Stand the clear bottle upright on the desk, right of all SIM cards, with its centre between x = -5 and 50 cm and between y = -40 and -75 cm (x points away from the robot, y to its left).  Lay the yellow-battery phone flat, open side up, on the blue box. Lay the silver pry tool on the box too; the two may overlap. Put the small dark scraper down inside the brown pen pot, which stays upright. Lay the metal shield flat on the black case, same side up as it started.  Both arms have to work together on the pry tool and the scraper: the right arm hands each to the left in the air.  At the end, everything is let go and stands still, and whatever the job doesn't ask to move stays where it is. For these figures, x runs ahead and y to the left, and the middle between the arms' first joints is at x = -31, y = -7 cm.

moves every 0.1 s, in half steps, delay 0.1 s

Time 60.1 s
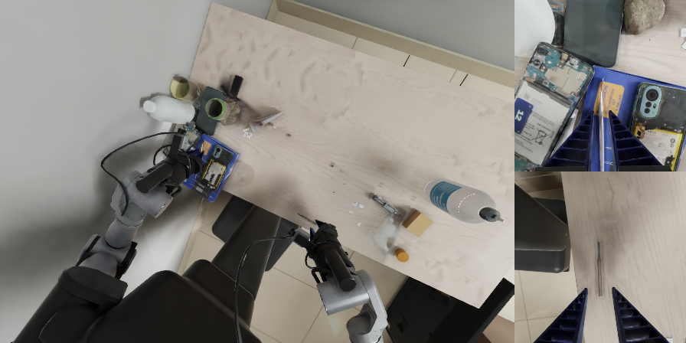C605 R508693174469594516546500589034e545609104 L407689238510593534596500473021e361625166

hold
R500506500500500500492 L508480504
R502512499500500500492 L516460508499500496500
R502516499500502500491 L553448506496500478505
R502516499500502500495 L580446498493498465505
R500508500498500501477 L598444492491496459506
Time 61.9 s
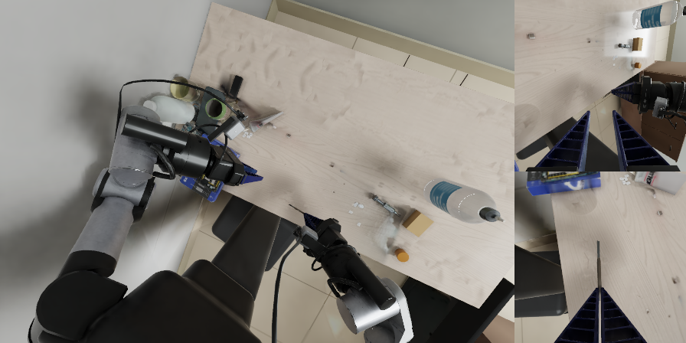C605 R499666195443573539559504580005e547607105 L476635226562571466559429460032e387619219

R473416579520516535496 L534464498493518501500
R474422574519514534496 L517482499496510501500e506466531
R478430569516514530496 L507494502e479470522
R484448551512512521496e477528513 L497504502
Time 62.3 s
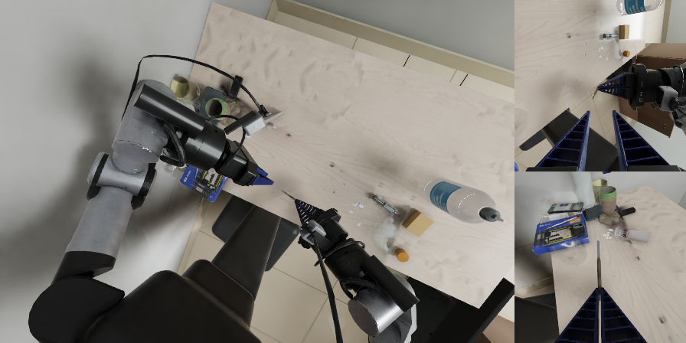C605 R493650210432551553566510574005e544611107 L480630226560569459555428459032e392612228

R492462535510508515496e481522508
R497482515506504508496 Le485486507
R501494504 Le485486507
hold
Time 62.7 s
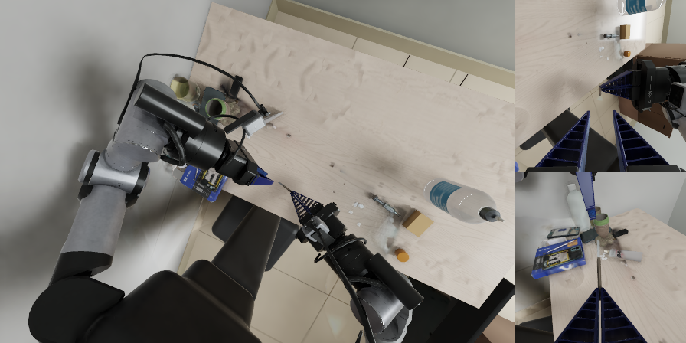C605 R492646214431544558568511572005e541614109 L480630226559569459555428458032e390610229

hold
hold
hold
hold
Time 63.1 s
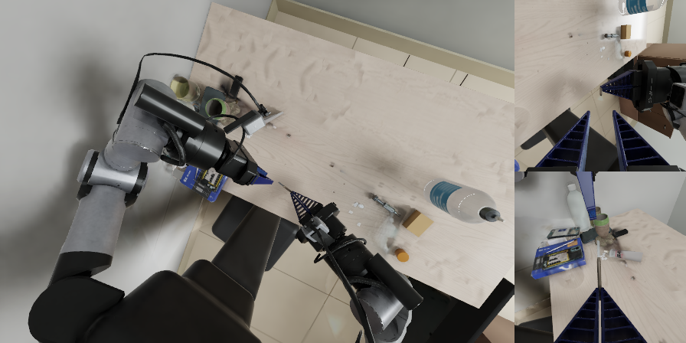C605 R491645214431544558568511572005e541614109 L480630226559569459555428458032e390609230

hold
hold
hold
L508512494
L517522486
